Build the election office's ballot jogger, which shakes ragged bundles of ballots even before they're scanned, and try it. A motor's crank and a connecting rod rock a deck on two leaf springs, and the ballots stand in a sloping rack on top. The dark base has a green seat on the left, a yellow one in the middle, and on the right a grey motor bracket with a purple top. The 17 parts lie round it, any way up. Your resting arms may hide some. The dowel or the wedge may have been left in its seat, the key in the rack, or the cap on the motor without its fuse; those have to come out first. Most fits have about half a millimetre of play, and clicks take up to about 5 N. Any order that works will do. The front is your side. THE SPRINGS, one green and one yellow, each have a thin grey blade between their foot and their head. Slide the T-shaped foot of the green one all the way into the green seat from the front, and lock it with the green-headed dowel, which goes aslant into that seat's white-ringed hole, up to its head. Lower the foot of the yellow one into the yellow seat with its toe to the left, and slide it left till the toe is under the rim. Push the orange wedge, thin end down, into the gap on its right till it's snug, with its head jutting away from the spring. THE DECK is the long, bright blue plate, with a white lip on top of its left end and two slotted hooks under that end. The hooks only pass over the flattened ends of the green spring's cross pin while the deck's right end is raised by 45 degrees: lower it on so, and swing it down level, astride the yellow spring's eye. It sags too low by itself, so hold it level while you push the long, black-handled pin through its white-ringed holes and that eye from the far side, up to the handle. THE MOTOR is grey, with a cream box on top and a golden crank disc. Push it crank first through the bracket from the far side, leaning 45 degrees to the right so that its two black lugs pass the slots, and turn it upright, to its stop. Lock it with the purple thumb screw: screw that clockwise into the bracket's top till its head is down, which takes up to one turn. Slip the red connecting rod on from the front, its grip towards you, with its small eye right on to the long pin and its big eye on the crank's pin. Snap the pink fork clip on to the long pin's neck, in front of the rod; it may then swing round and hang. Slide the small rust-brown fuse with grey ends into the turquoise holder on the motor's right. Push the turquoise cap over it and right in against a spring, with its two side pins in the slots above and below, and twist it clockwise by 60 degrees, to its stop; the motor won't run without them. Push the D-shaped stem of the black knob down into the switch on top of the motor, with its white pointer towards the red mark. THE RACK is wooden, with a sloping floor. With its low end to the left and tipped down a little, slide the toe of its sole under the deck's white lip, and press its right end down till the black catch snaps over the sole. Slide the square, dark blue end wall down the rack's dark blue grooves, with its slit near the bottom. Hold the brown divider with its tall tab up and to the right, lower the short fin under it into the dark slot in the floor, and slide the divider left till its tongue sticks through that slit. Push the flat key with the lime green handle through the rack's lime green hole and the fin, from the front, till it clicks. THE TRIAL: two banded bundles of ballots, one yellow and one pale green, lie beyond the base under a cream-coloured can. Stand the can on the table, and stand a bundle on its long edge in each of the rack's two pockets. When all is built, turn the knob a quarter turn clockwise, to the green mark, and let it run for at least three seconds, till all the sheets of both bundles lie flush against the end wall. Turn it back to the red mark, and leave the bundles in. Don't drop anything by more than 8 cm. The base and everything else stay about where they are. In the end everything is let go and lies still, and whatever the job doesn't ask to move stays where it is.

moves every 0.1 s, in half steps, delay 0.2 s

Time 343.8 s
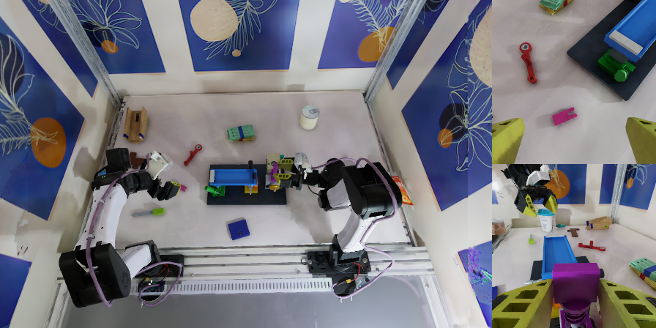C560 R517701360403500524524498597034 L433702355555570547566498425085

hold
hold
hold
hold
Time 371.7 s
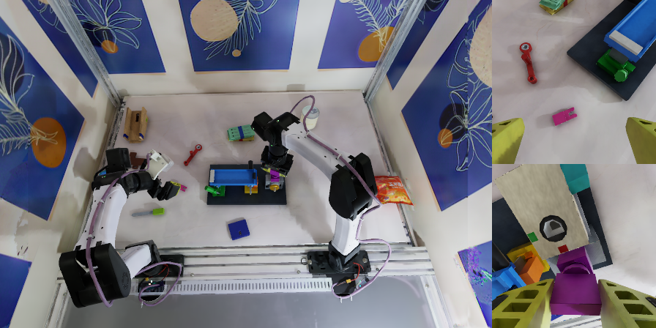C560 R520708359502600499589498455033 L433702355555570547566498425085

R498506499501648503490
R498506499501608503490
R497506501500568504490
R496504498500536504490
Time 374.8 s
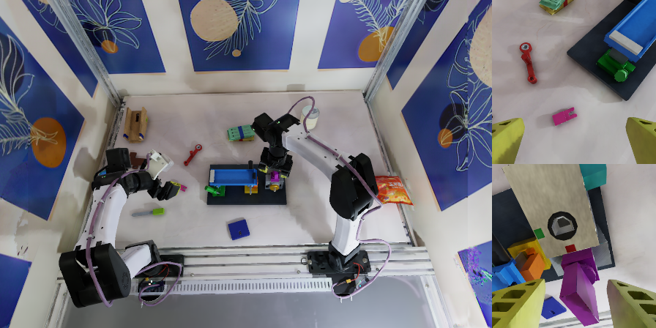C560 R519709358499600498597501478049 L433702355555570547566498425085

R503496504503336499500
R503496504503336499500
R503496504503336499500
R501496503503334499500
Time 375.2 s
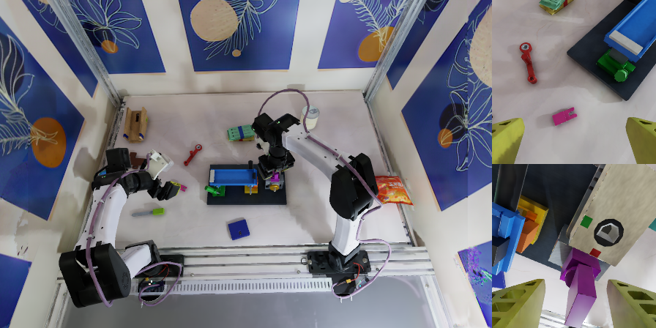C560 R519709358499600499585501553049 L433702355555570547566498425085

R501496503503334499500
R501496503502334501500
R499496502500380500500
R500496500500424500500
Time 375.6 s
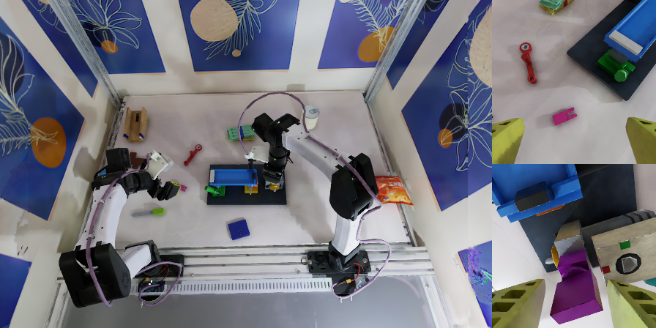C560 R520709359500600499523501597049 L433702355555570547566498425085

R498496499500462500500
R498496499500480500500
R500496500500490500500
hold
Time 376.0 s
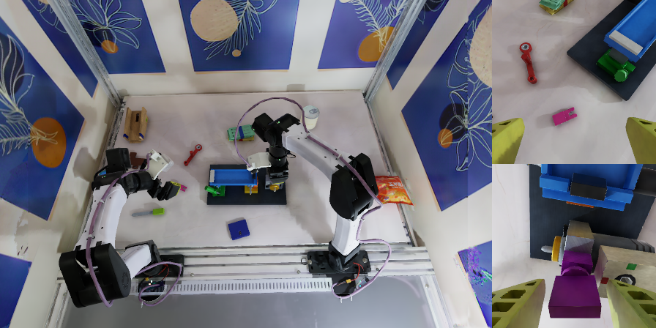C560 R520709360500600500484500599049 L433702355555570547566498425085

hold
hold
hold
R496496503
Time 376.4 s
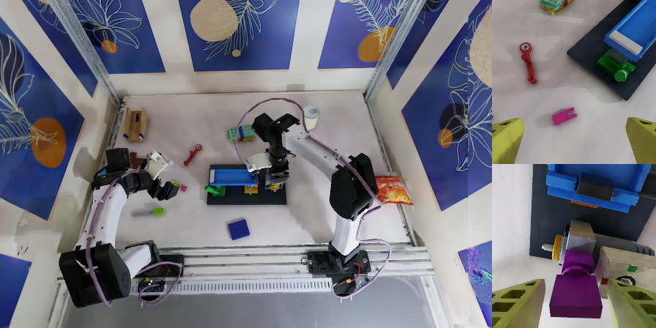C560 R520709359500600499480501598049 L433702355555570547566498425085

R496496503
R496498503
hold
hold
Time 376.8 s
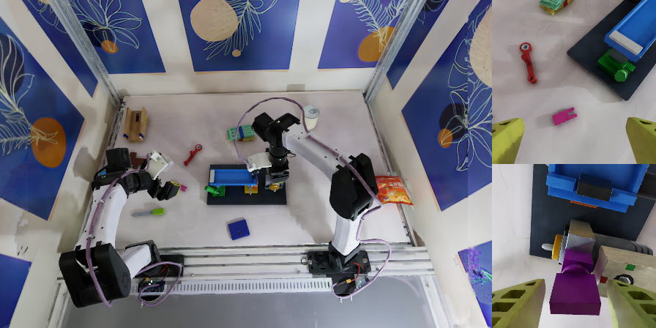C560 R520709360500600500480500598049 L433702355555570547566498425085

hold
R500502500500502500460
R500502500500500500460
R500502500500500500468
R500502500500500500467
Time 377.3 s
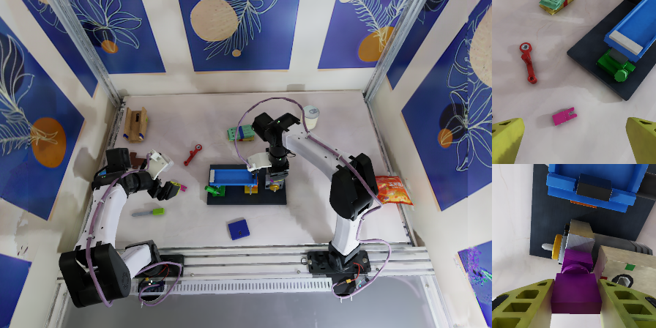C560 R520709360500600500480500598033 L433702355555570547566498425085

R500502500500500500467
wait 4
R500504500500518500490
R500506500500534500490
R500506500500572500490
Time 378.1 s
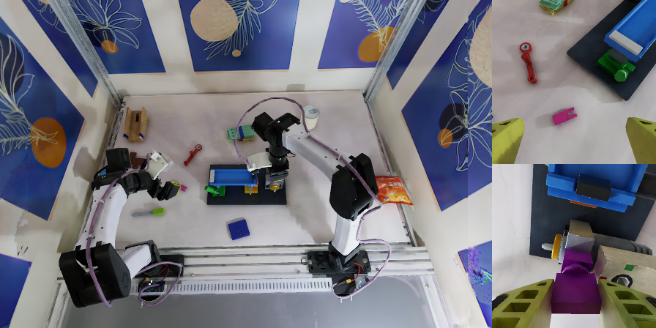C560 R520709360500600500480500598033 L433702355555570547566498425085

R500506500500602500490
R500506500500624500490
R500506500500634500490
R500506500500640500490
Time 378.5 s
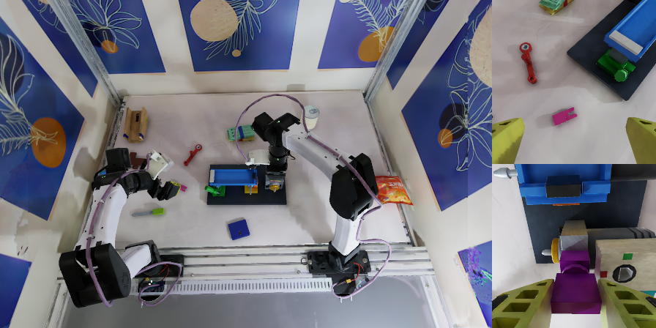C560 R520709360500600500512500599033 L433702355555570547566498425085

R498504499500644500490
R498506499498622499490
R498508499500602500490
R498506499499606502490
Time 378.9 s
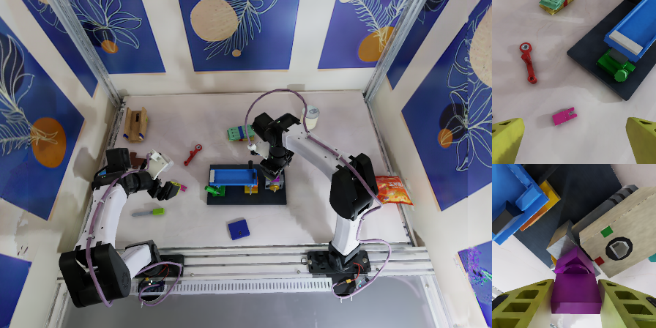C560 R520709359501600500569499573033 L433702355555570547566498425085

R498506499499620502490
R498506499499632502490
R496506498499640502490
R496506498499642502490
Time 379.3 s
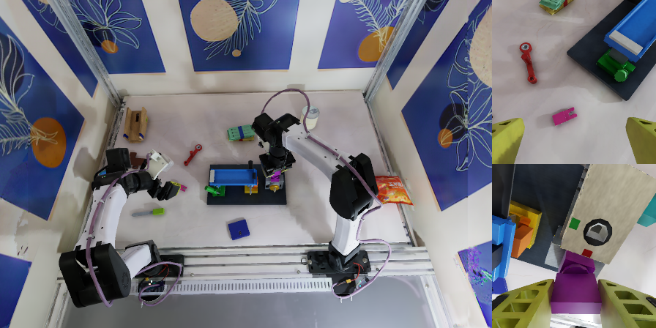C560 R520709359501600500596499529033 L433702355555570547566498425085

R496504498499644502490
R496504498499606502490
R496504500498570504490
R496504500498540504490
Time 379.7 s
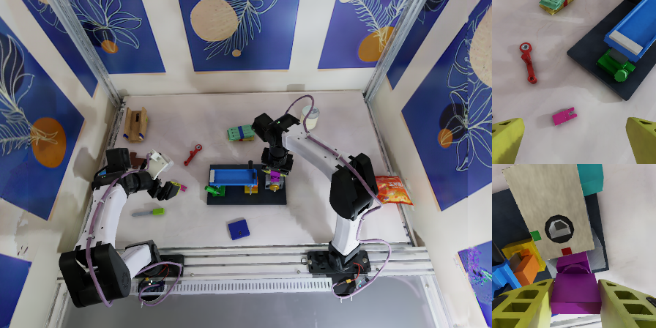C560 R520709359502600500594498467033 L433702355555570547566498425085

R496504500498524504490
R496504500498516504490
R496504500498512504490
R496504500499510502490
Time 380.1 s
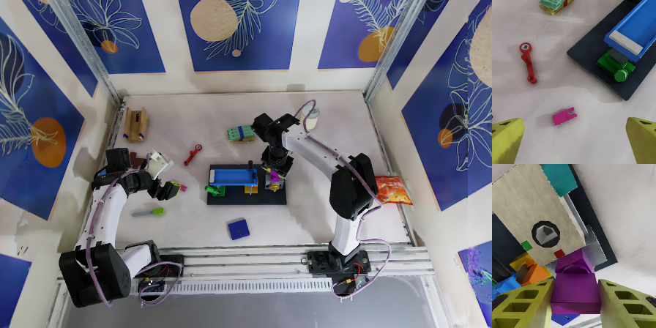C560 R520709359501600499586498450033 L433702355555570547566498425085

R496504500499506502490
R496504500
R497504501
R497504501
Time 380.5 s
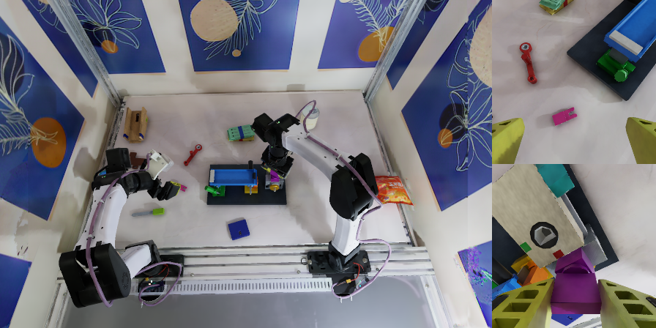C560 R520709359501600499585498447033 L433702355555570547566498425085

R496504500
R496504500
R498502499500500500526
R501500498498500499526
R503498499499498497524
R508496497498492495500
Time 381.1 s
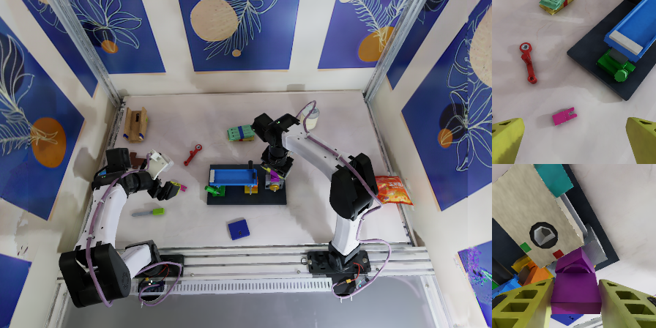C560 R519709359500600499583499445046 L433702355555570547566498425085

R512488497499488493500
R514478493497486492500
R513462495497486492500
R513446495497486492500
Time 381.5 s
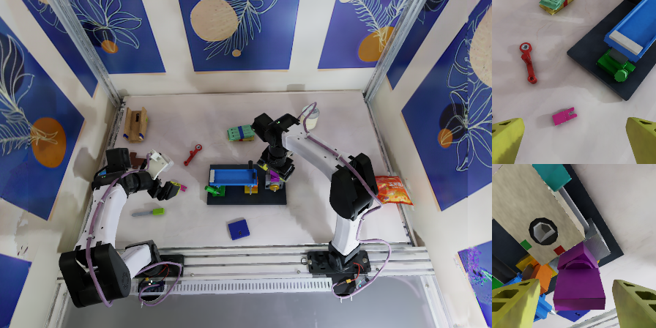C560 R518709358499600498581500441058 L433702355555570547566498425085

R512450499499486493500
R512462499500484491500
R516480494496484489500
R517490493496484489500
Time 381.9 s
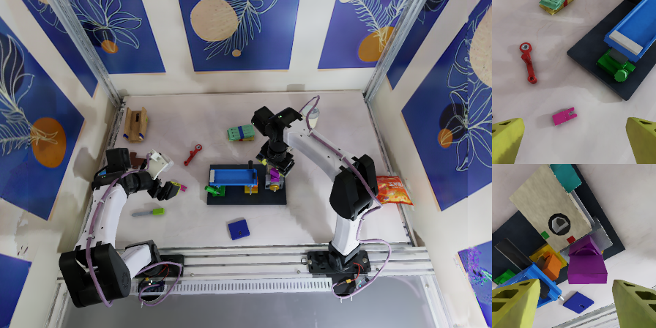C560 R517702360496600501581503441058 L433702355555570547566498425085

R517496493496484489500
R517498493496484489500
R517498493496484489500
R517498493496484489500
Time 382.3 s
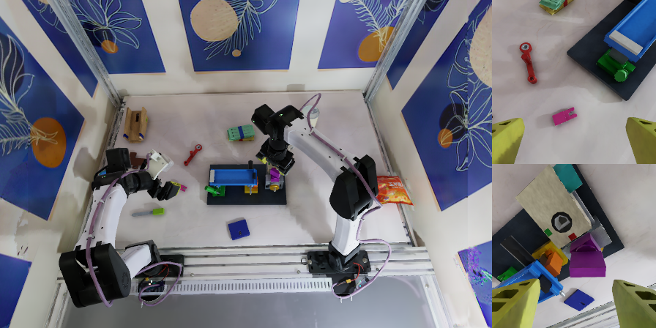C560 R517701360496600501581504441058 L433702355555570547566498425085

R515498496496486489500
R512498499500486491500
R510500502501488494500
R508500502503492495500
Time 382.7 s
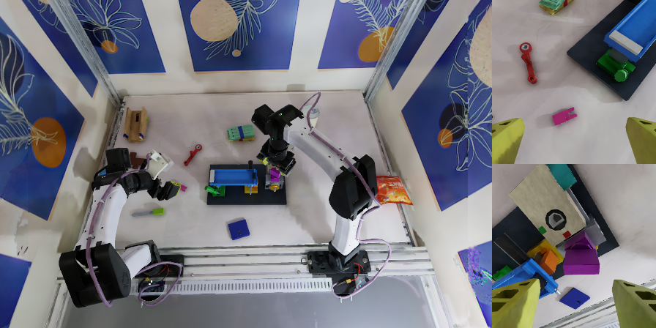C560 R518700359498600499582501442058 L433702355555570547566498425085

R504500502
hold
hold
hold
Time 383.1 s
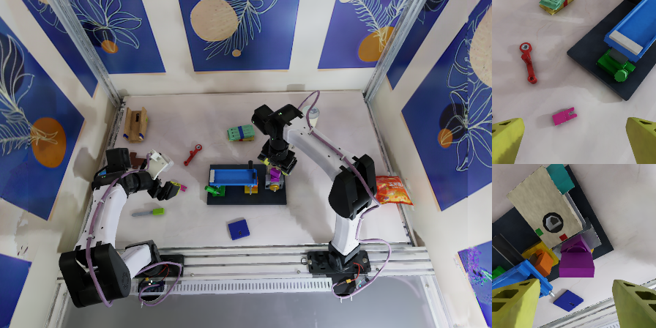C560 R519700359501600499584499446058 L433702355555570547566498425085

hold
hold
hold
R500496500499490506500 L494502531505492504463
R503490499499482511500 L490506559508482506463
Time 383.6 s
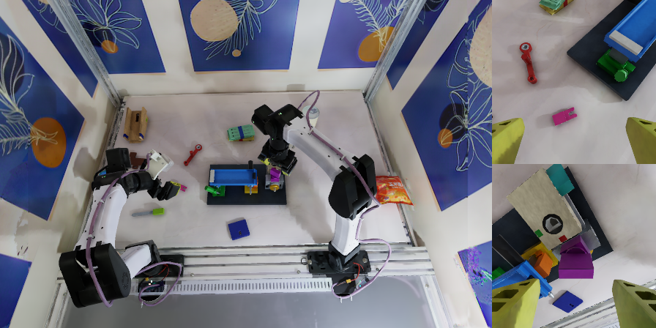C560 R520700359502600499584498446058 L433702355555570547566498425085

R505488498500478513500 L487514587508474506481
R506484496499478515500 L489522601509470504500
R509480495500482518500 L489524608509466504500
R507480494501486516500 L487514583510472502500
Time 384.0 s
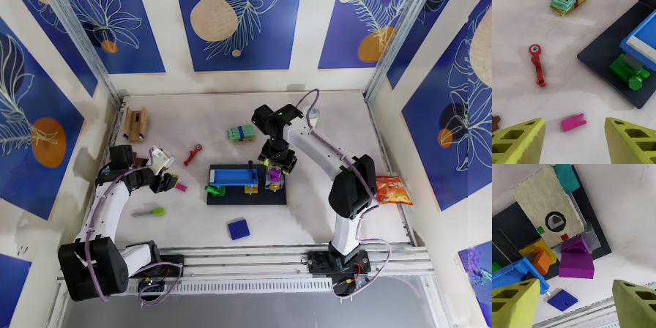C560 R520700359501600499588499453058 L432703361551570550571500429049

R508476493503488517500 L492516582510472502500
R506476492504486520500 L495522586511472501500
R509476491504484520500 L500534598509470500500
R505478494505488518500 L497522576509476500500
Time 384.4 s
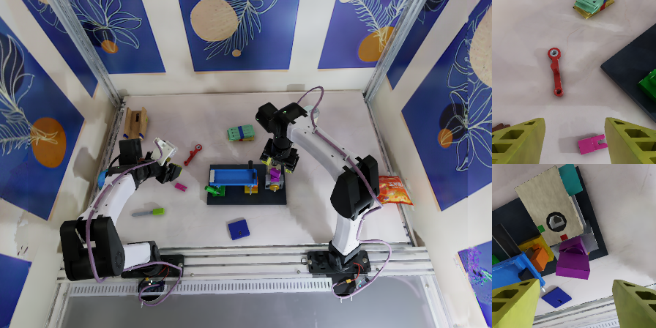C560 R521699359498600498592501460058 L432708372544570556578501438049

R509470495507482523500 L499520577510478498500
R516464494509474527500 L503520581512478499500
R518464495511474528500 L507526579510482498500
R520456496516468532500 L512526572509486500500
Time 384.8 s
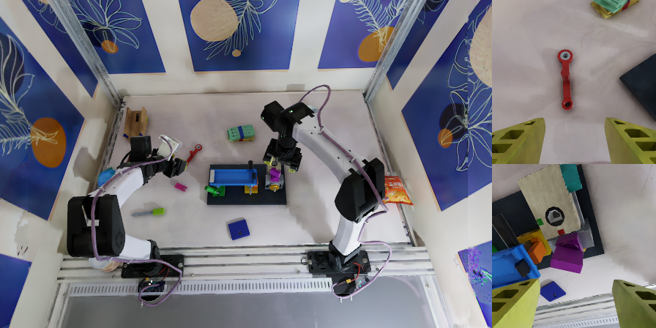C560 R523697358494600498594505468058 L433715381540571559584499445049

R520452496519460534500 L514520569511490501500
R521450497525456536500 L515512558510494502500
R523446498529454536500 L512510544507498503500
R518448500534452536500 L504498533508496502500
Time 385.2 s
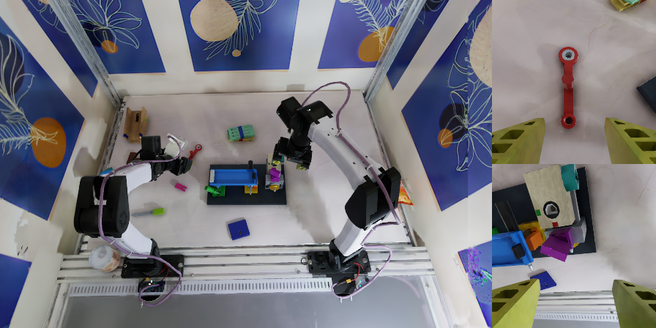C560 R529692357485599500597515481058 L436724387538572558586496448049

R515448505539450534500 L501490531510496502500
R506462510539456530500 L500486529510496502500
R500472513538462527500 L500488529510496502500
R497480516535466523500 L501488527510496502500
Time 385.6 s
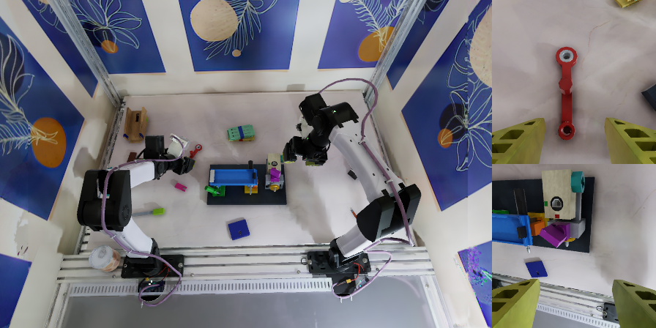C560 R535686356473596507596527503058 L437726388538573557585496448049

R498480519535470523500 L501488527510496502500
R504490520542466522500 L500488522508496502500
R511500519551462524500 L499492515
R515508516556460522500 L498496508
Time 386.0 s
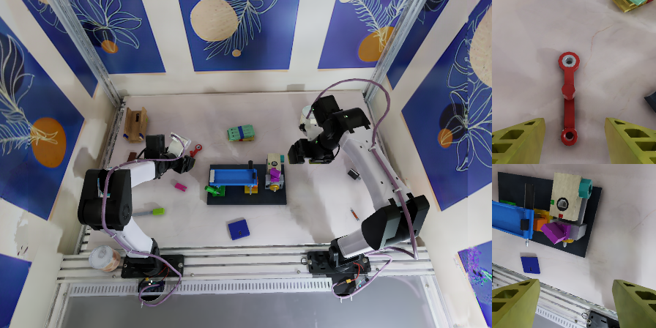C560 R538686356466593512593531520058 L437725390537572559586498449049

R515508520559458521500
R511506523562456518500
R512506526566456516500
R513506524567456512500
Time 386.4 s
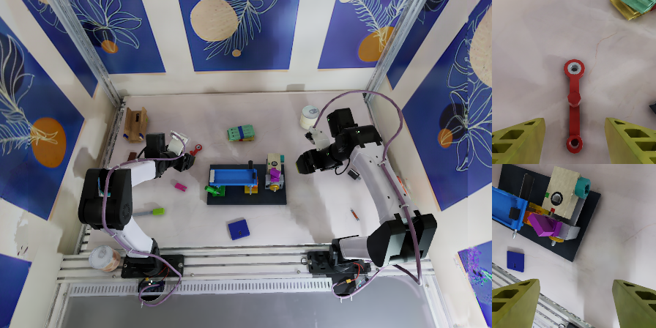C560 R544691354460589520587531538058 L437725392536571561587499450049

R513504524570456511500
R513502524570458507500
R511502523569460504500
R502490523557468505500
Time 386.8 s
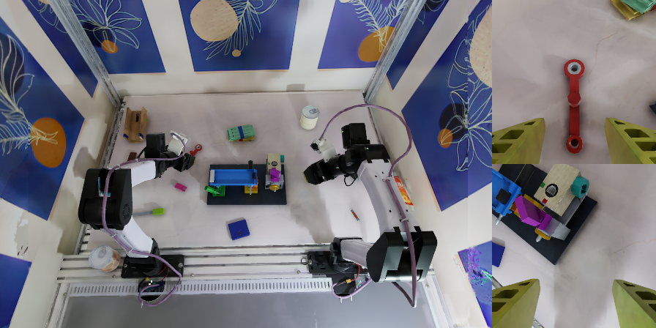C560 R549698354454584530579523558058 L437725392536571561587499450049

R500486522553474505500
R499486521547478504500
R501490516542482505500
R501488516538484505500
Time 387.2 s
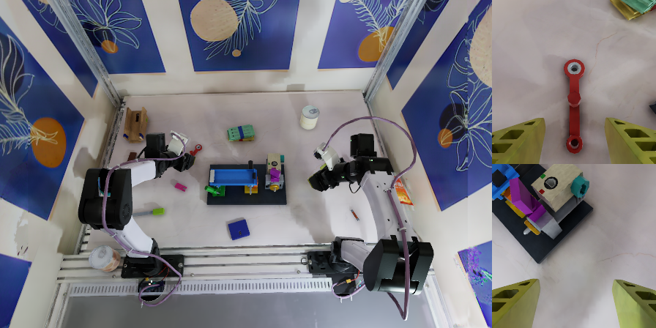C560 R552701354451579538571511570058 L437725392536571561587499450049

R499482517532488507500
R496484514527492508500
R495486511524494509500
R497490507522496510500
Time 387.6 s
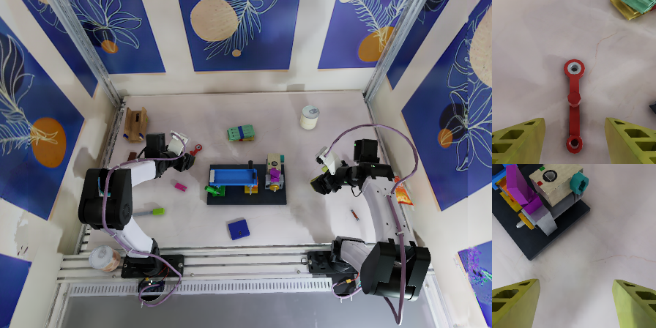C560 R554703354451577541568504574058 L437725392536571561587499450049

R498488510520498509500
R495484511520496509500
R493480514521496508500
R491478514521496508500
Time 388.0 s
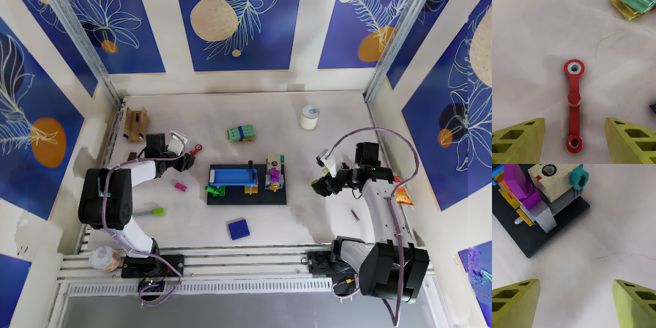C560 R555705353450576542568504573058 L437725392536571561587499450049

R491478514520496509500
R491480514520496509500
R491480514520496509500
R491480514516496508500
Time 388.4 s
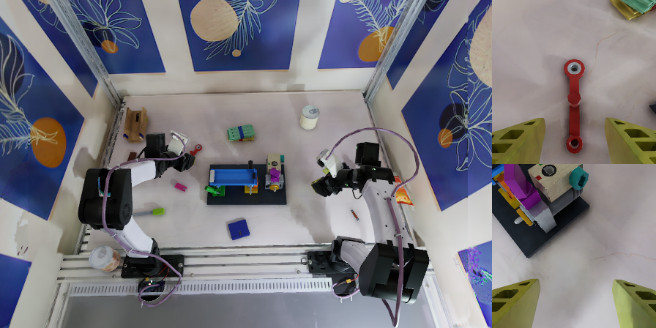C560 R555705353450576542568503574058 L437725392536571561587499450049

R494482513514496504500
R496490509509498504500
R499496506
hold
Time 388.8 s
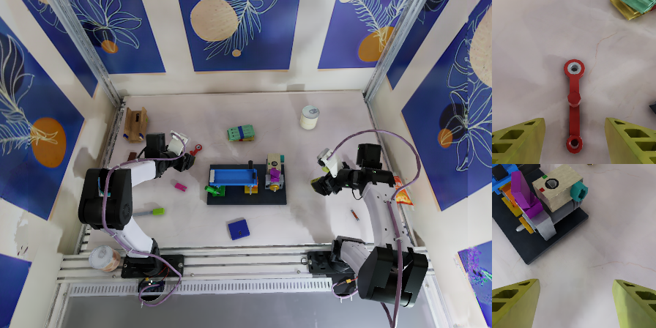C560 R554703354447571546566501575058 L437725392536571561587499450049

hold
hold
R501504498
hold
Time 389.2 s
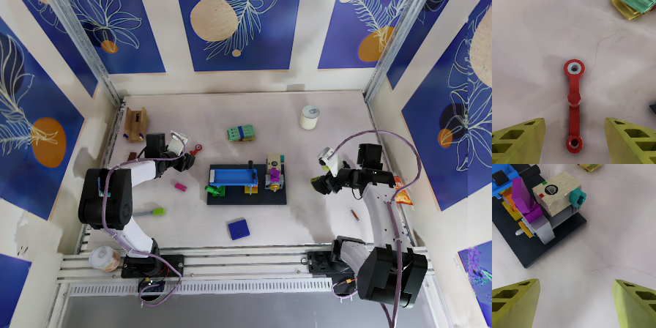C560 R554702355446569548566499575058 L437725392536571561587499450049

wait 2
L500502504
L502502510502500501500
L505508518
L508510526
L509512533506500501500
L506508534508498502500
L503502530508498502500
